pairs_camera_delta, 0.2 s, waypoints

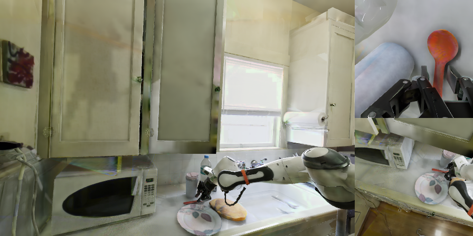R 133 521 927, -54 81 23, 21 39 -90, 32. Camera 549, 5 -100 -1

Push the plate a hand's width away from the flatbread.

position x=+23 y=-36 z=-17 rotation rx=-0.5 ry=+0.7 rz=-0.2 grip=-1
